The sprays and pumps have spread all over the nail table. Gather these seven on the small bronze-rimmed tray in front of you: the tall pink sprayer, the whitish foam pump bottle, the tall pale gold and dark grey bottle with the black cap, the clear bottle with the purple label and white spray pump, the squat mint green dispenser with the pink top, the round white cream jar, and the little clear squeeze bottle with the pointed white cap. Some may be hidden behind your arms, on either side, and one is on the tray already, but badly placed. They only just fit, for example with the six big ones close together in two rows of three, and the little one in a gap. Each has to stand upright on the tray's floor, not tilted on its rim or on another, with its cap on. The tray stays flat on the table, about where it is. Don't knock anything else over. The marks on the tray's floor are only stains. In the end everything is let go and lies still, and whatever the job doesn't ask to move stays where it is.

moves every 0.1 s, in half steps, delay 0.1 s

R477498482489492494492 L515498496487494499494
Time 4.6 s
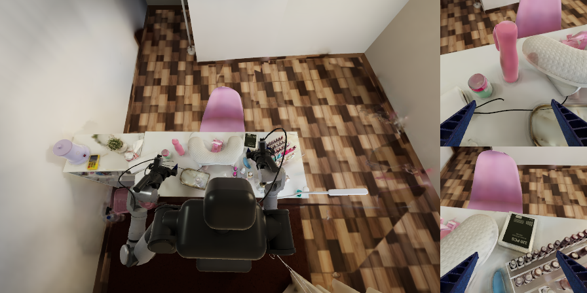C568 R553758354489558580599499514104e564753250 L417760329519559578597501475103e400732214

R456496464478486490492 L529496492474486500494
R446486460476482489488e537480567 L541484495472488501490
R446486460476482489492e543472575 L543486494471488499493
R448486459477480486488 L539486494470488502490
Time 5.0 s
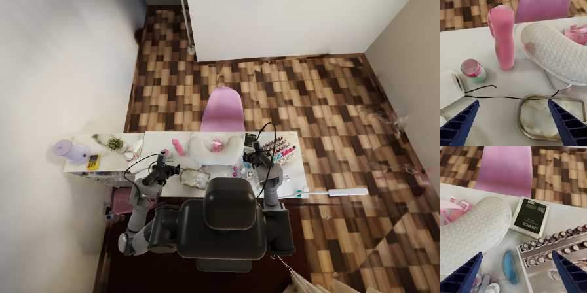C568 R545758347486572568597497524091e569748260 L422760327513574566599496486094e395733227

R443488459475480487491 L539488494470488502493
R457494455473480479488e613360615 L539488494472488501490
R454492459475480482492e546378602 L536490493470486502493e474444616
R450496460476480484488 L535490491470486502490e473426610
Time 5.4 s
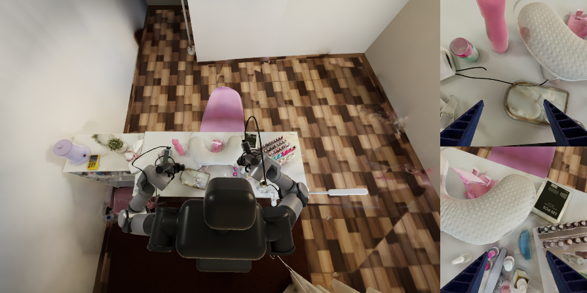C568 R533756337484585550592495538076e589728281 L430758324506587549600494498082e390729251

R449498463476482484491 L528492490470488502493
R447504464474482485488e464432568 L535494485472488501491
R448510466475482487491 L537492484473486503494e499422579
R447518468477484488490 L544494477477490501493e509432570
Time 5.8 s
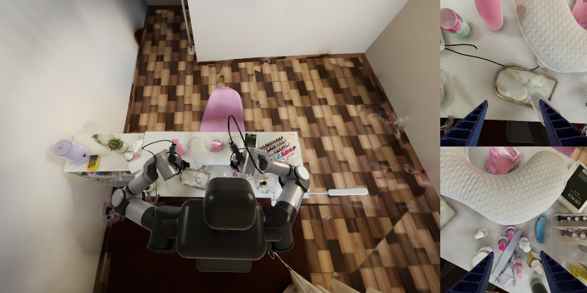C568 R522757328487594531585495552061e585713296 L438757321502596528599495511070e388715271

R446524466480486489493e446474536 L549494472480490500495
R450528469481488491491e446476532 L552496464478490501493
R451532473481488491494 L551498463478492501495e530466555
R472520486489492494500 L528500479487496501500e513464529
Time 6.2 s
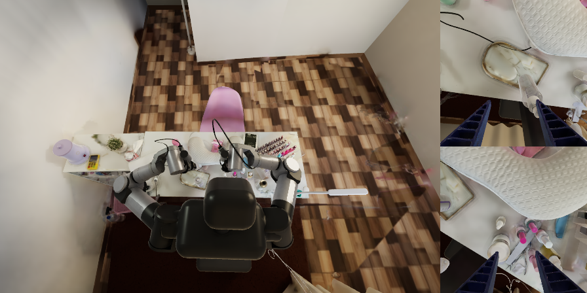C568 R510762321492599515579498561049e574708303 L448757313501599511598497520062e391706283

R475518487491494495493 L523502483490496502495
R471522484489494494493e469470518 L527504477487492501495
R471522482486492493500e469462520 L531504476487494499500
R488512497495496493500 L516502487492496501500e504468515
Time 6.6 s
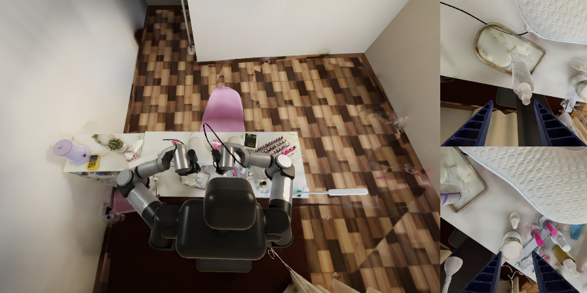C568 R504766317495600505575500566041e566706306 L454757308500600502597499524056e395703289

R495506498 L516504491e498458512
Re505470507 L510506493
Re508460509 L512508488
R502498506 L513506490
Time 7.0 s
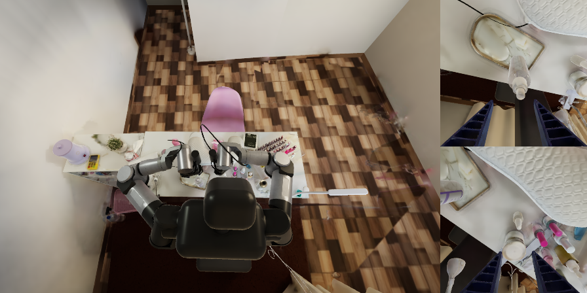C568 R503767316496600503575500567041e564702307 L457758306499600499597501526056e396699292

L512504493e498466505
L508504494e495456504
Re507464506 L503502497
Re505458507 L506504493
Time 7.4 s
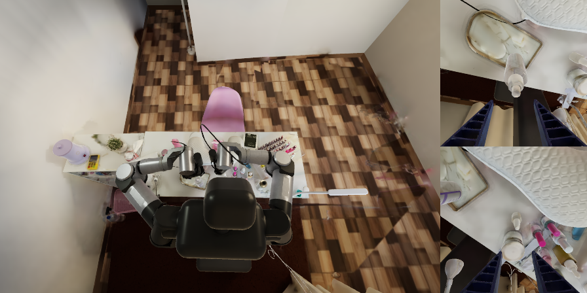C568 R503767316497600504575500567041e565699308 L459759305500600500597500526056e397695293

R504500505 L508504494e500478504
L507502497e499470503
hold
Re503478503
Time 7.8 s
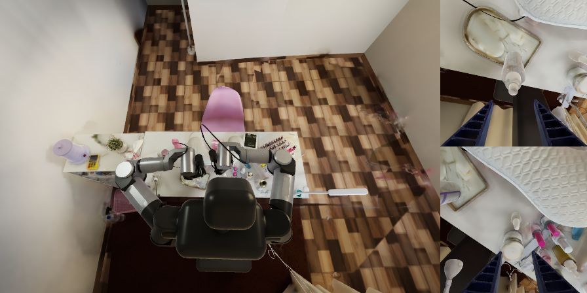C568 R503767317497600504575500567041e565696309 L461760304500600500597500525056e397692294

Re503480503
hold
hold
hold
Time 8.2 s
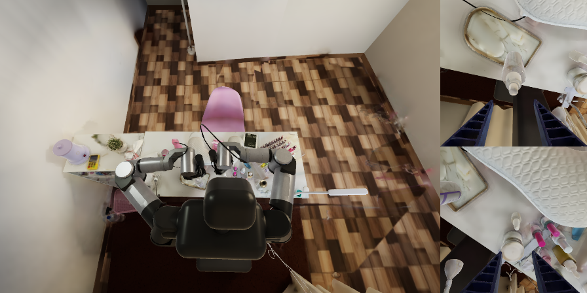C568 R503767317497600504575500567041e565694309 L461760304500600500597500525056e397691294

hold
hold
hold
hold
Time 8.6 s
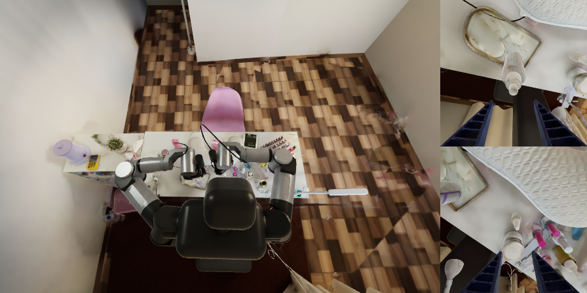C568 R503767317497600504575500566041e566694309 L461760304500600500597500525056e397692294

R500526500511500510500 L499528498
R501552502522500521500 L499556498
R505566491523498523500 L499570492
R502566490526498524500 L499570494
R503568488519498520500 L499548494497500499487
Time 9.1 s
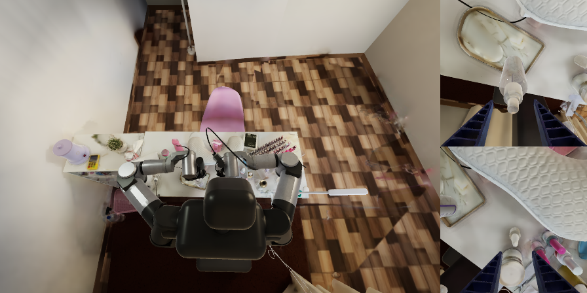C568 R503777319482596521575499566041e575700305 L461770304500600501597500525056e397696293

R504570485513498514500 L500524496497500499487
R502568490507498506500 L502510499500500500493
R502568490e503552477 L501506497
R501546497498500501488e501538482 L501504497500502500471e501490502
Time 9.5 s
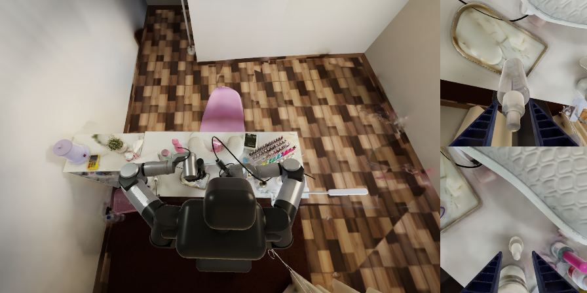C568 R503791317474592530574499567041e582709300 L461775304500600500597500526044e397699292

R501524497498502501488 L499502498500502500471e502488504
R499508503500500500493 L498500501500500500484
R500504500 L500500500500500500489
R500502500500500500479 L500500500500500500489
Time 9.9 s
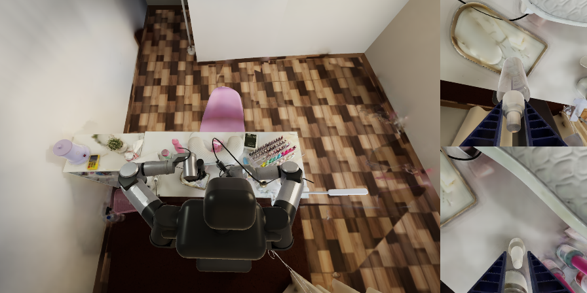C568 R503796317474592529575500566029e582713298 L461775303500600500597500525028e397698293

R500500500500500500479 L500500500500500500489
R500500500500500500490
R500500500500500500495
R500500500500500500495
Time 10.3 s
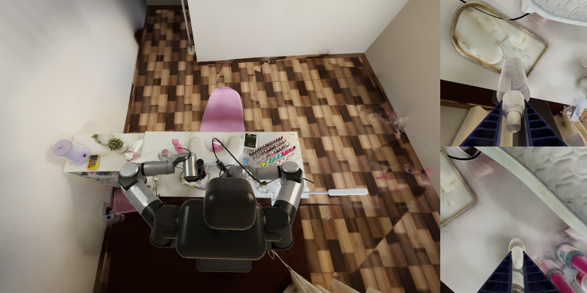C568 R503796317474592529575500566014e582713298 L460776303500600500597500525028e397698292

R500500500500500500495
L491486504
L481470506
R500486500 L469478513
R500472500 L461494515
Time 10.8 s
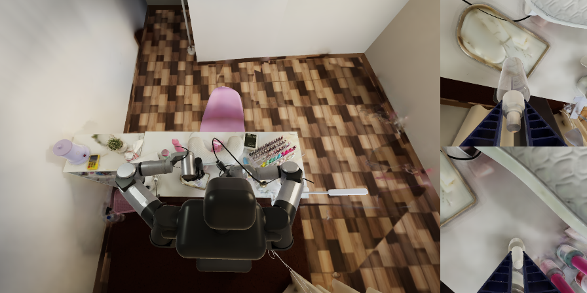C568 R503796317474592529575500566014e582713298 L458772304500600500597500525028e395695291

R499468503 L463502510
R498482501 L480502504
R498484501 L486502502
R498478501 L484502503
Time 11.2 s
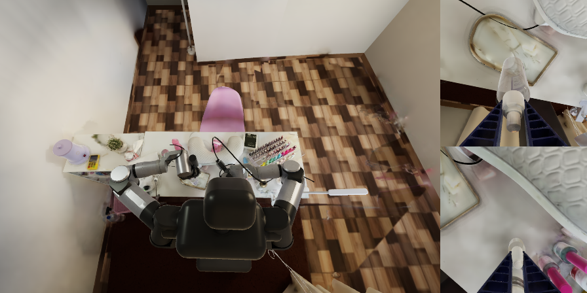C568 R503791317474592528575501566014e582711299 L452772306500600500597500525028e391692287

R499476503 L480502504
R499482503 L486502504
R501486502 L488502503
R501486502 L490502502
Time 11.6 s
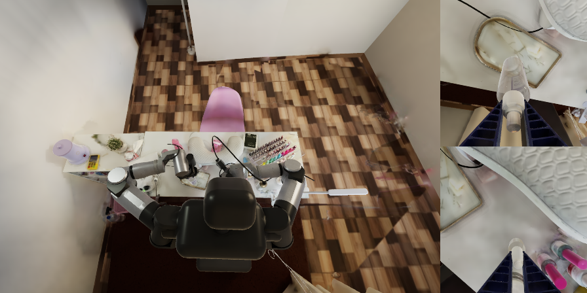C568 R503788317474592528575501566014e582709299 L449772307500600500597500525028e389691285

R499488503 L490502502
R498488501 L490502502
R500488500 L490500502
R500490500 L494500501
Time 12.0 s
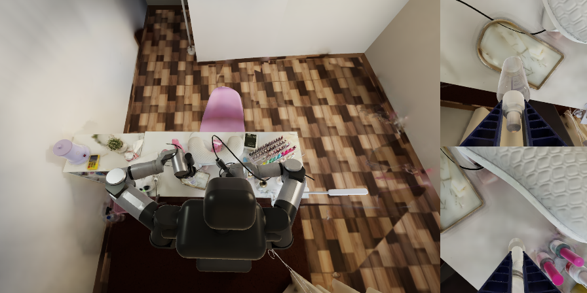C568 R503786317474592528575501566014e582708300 L447772307500600500597500525028e388691284

R499494503
hold
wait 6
L497502499
L495504498498500496490
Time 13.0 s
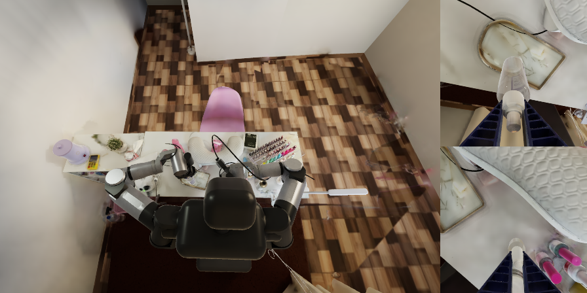C568 R503785317474592529575500566014e582708300 L446772307500600500597500525028e388690284

L495506498
L496506500
L500508500
L500512500
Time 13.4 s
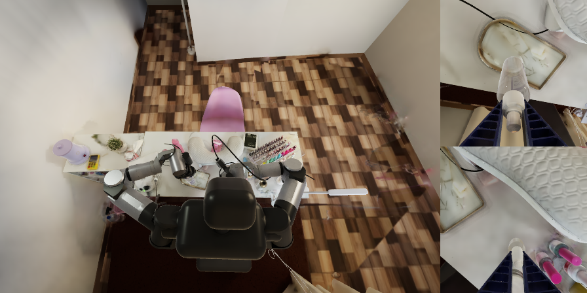C568 R503785317474592529575500566014e582708300 L446773307502600499597499525028e387690282

L501512497
L501508497
L502504499
hold
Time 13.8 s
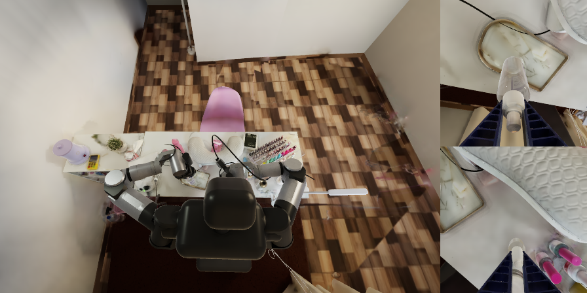C568 R503785317474592529575500566014e582708300 L445775307502600499597499525028e387691282

L502502499500500500515
L501502497500500500515
L501502497500500500510
hold
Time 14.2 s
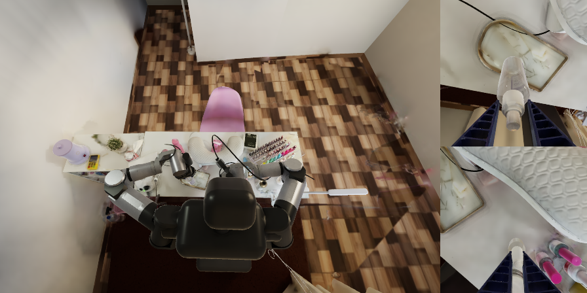C568 R503785317474592529575500566014e582708300 L445775307502600500597499525040e387691282

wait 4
L500470500
L500440500
L499444509
R477498503500488500490 L496446511
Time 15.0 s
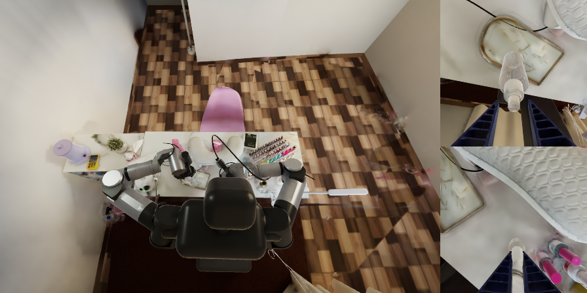C568 R503785317474592529575500566014e582707300 L446769307502600499597499525041e387688282

R454496505500474500490 L492434508
R457496507502478499504 L492444512
R455496506502478499500 L476466526503488501500
R442498501500468500500 L458476538501474502500
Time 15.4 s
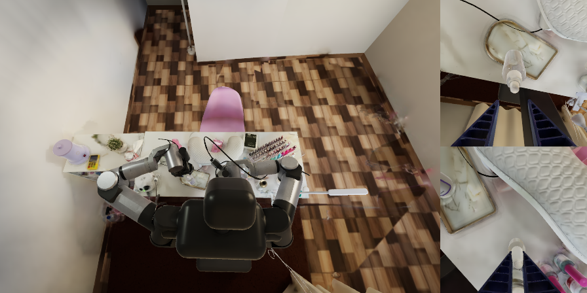C568 R495784318470592525564500577014e577707303 L444758308502600499596499527041e386682281

R434498498500464500500 L448482546501470502508
R435502495500464500500 L446490547501470502508
R435504486500464500500e449512507 L445496545500470500508
R438506483502466499500e448514505 L445496545500470500505
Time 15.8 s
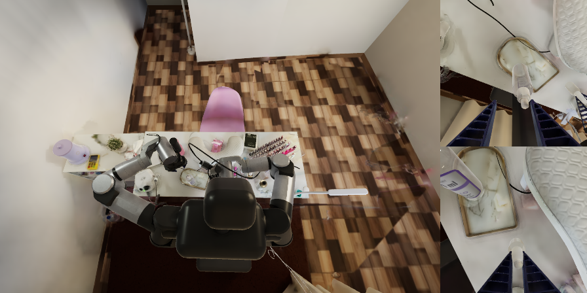C568 R481784316465592516541500591014e567706306 L434756317501600499589499546049e384680278

R437508479500466500500 L445502545500468500506
R437510481500466500500 L445506545500468500500
R444518485499470498500 L448512546501470502506
R444524487499474498500 L451516547501472502505
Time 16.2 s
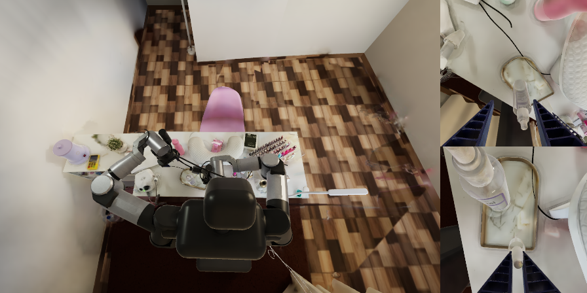C568 R468785312462592506516500599014e555708306 L423756326501600500576499565056e384680277

R446534491500484500500 L456524545500472500506
R447540494500490500500 L454528546500472500500e509530516
R473526498 L458532544498474501505e511534519
R496510500 L460534543499474498500
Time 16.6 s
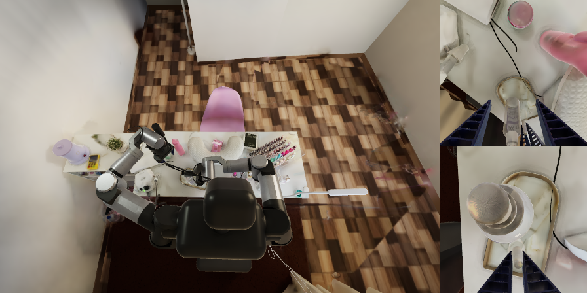C568 R457791309462592502504500600014e545710305 L414762336500600500562500578063e385684280

R503504501 L461534545500474500505
L458534544500474500500
L463534544500474500506
L459532546501472502505
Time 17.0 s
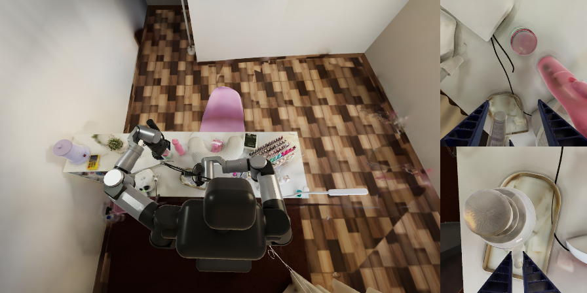C568 R457792309462592501504500600014e544711305 L406769345501600500546500589068e388690284

L480518528500484500500
L482516523500484500505
L479522527500480500500
L478524525500480500500
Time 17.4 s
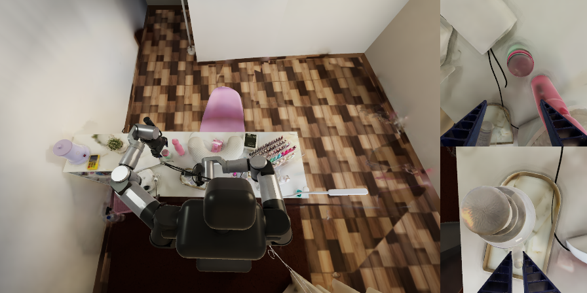C568 R457792309462592501504500600014e544711305 L401775351500600499533501594075e393694289

L487512516503490501500
L492512512
L493516509
Re498488505 L493518505
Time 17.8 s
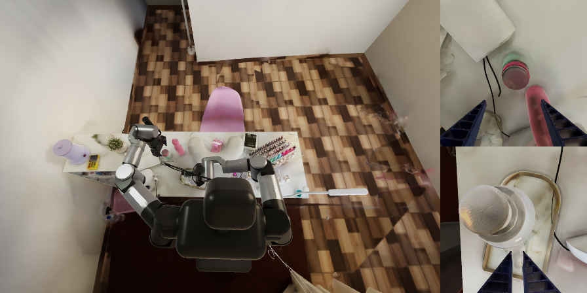C568 R457792309462592501504500600014e544711305 L399779354500600500527500596076e396696291

Re498486505 L495512504
L495510504
L495510504
L495508504
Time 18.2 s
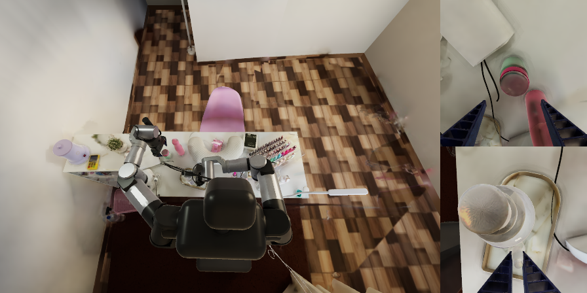C568 R457792310462592502504500600014e544709305 L398782355500600500527500596076e397698293

L498508505
L498506505
L498504505
L497500503
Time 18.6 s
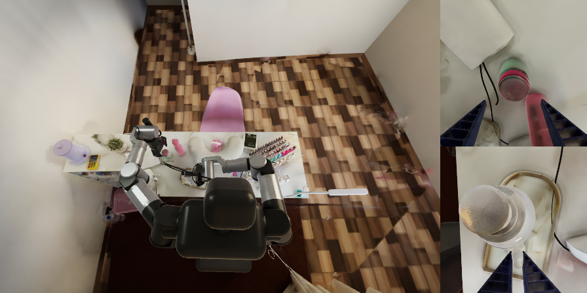C568 R457792310462592501504500600014e544709305 L397784355500600500527500596076e398699293

hold
L499496503
L499496503
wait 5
R496502500 L497518499
R491504499 L496536500
R489506496 L499548494
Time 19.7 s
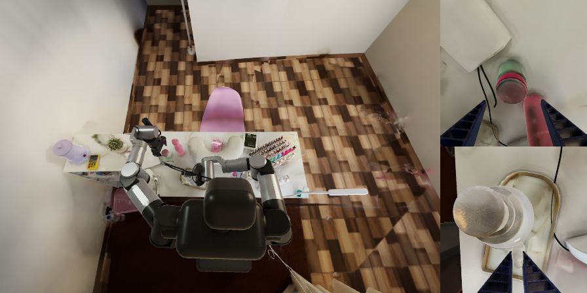C568 R457792310462592502504500600014e543709305 L397785356500600501527499596076e399700294

R492506497 L499548494
R497510497 L500536496497498499488
R499514498 L500524496497498499488
R499512498 L499510498500500500493
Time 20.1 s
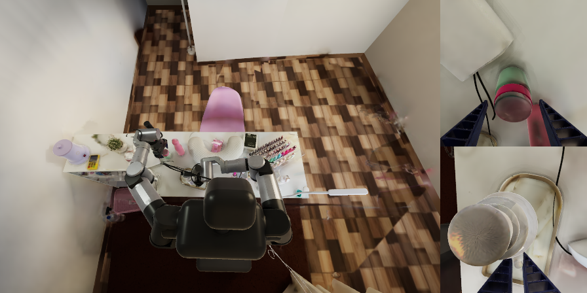C568 R456794309462592502504500600014e542710305 L396793356500600500527500596068e402704295

R498506501 L502504499
L501504497500500500472
L499504498498498501472
R498502496502500499514 L499504498498500501484
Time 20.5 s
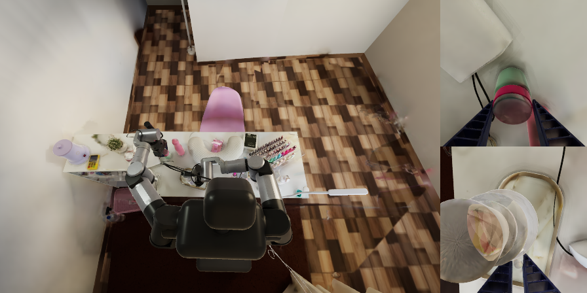C568 R456795310462593502504500600014e542710305 L397794356500600500527500596050e403704295

R498502496502500499511e497492503 L501504497500500500489
R500500496500498500506e499490503 L501504497500500500489
L501504497500500500489
hold
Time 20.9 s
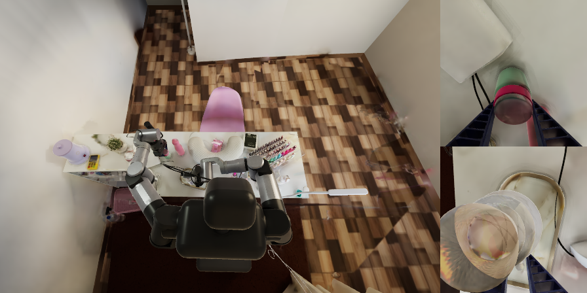C568 R455795309462593502504500600024e541710305 L396794356500600500527500596048e403704295

hold
hold
hold
R500466500 L499480498
R500432500 L499458498
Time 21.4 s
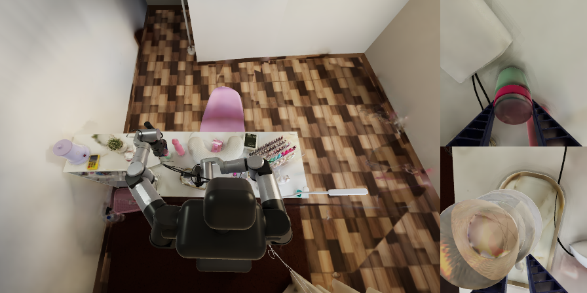C568 R456794309462593502504500600024e541709305 L397793356500600500527500596048e402704295

R502420504 L499466503
R508424503 L503484507
R508448503 L504494505
R527470506501496502508 L502494504
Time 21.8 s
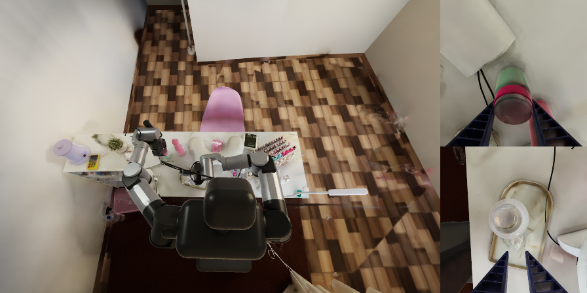C568 R457780309462593502504499600024e545701308 L396789355500600500527500596048e400702294

R551478508500492500508 L500494504
R564484512500492500512 L500494504
R564488512500492500508 L500496504
R565492509498492501511 L501496502
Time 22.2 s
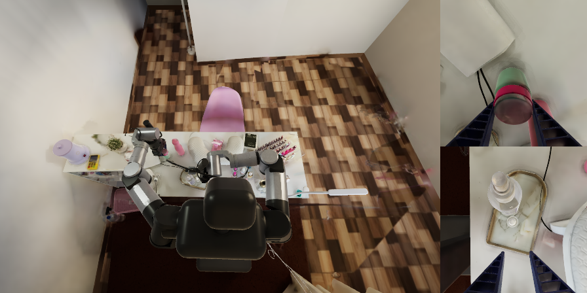C568 R468776312462593500499499600037e555698309 L396789355500600500527500596048e400702294

R562490508499492503508e566508491
R563494505500492500512e566510487
R565498500500490500509
R565502494498490501512
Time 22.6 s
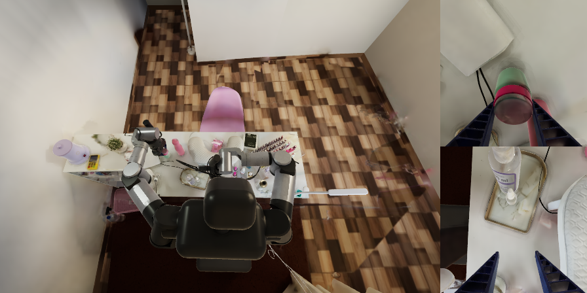C568 R481774313462593498492499600051e569699307 L396789356500600500527500596048e400701294

R565504489498492501508
R562506482499492503510
R560510477499492503507
R556516469498494501510
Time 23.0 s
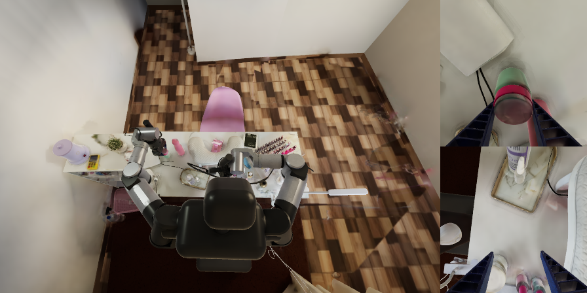C568 R495775311462592495486500599065e582698303 L397789356500600500527500596048e400701294

R555518465500492500508
R532512478e530512478
R527514482498496501510e524514481
R529516481498494501509
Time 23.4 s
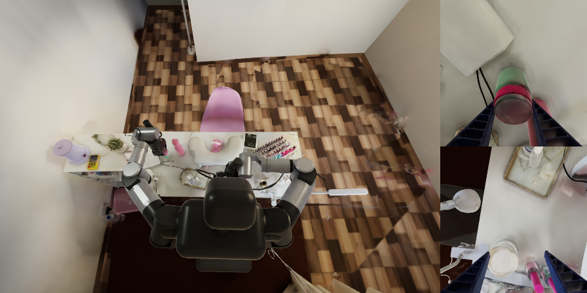C568 R504779306462592493481500598076e591699298 L397789356500600500527500596048e400701294

R531518482500494500505
R519510488
R511512491
R508518494
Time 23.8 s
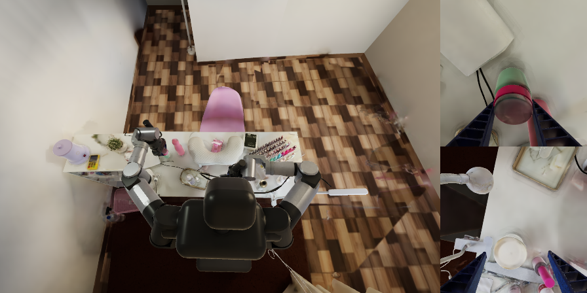C568 R509781303462592492478500598082e595699294 L397789356500600500527500596048e400701294

R510518493
R509514496
R507512497
R505510496
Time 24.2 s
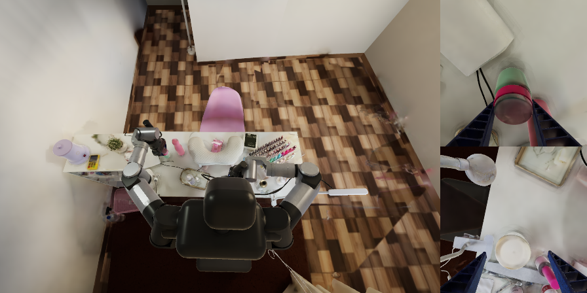C568 R511784302462592492478500598082e596701293 L397789356500600500527500596048e400701294

R505510496
R506508498
R506508498
R504508498
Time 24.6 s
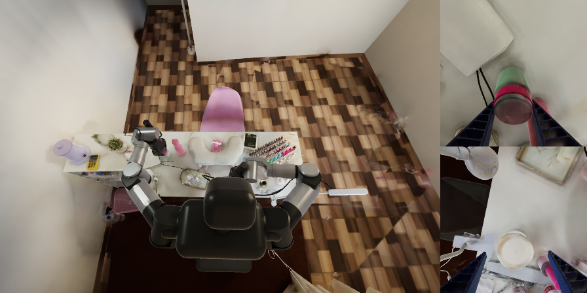C568 R512786301462592492478500598082e597701292 L397789356500600500527500596048e400701294

R502504499
hold
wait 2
R500518500 L512498477
R499534498 L526496454500502500490
